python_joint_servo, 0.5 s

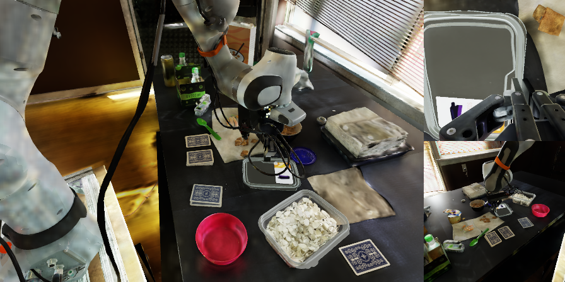R joints 5 36 -6 -116 0 150 37, 588 -18 15, -3 -5 -100, 59 80 -6, 7. Camera 147 -406 568, 39 65 -65, 85 -53 -3
arm.servo_j([0.093, 0.626, -0.111, -2.025, 0.000, 2.617, 0.648])
arm.gripper.move(0.007)

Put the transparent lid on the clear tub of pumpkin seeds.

arm.servo_j([0.093, 0.434, -0.121, -2.061, -0.013, 2.455, 0.637])
arm.gripper.move(0.000)
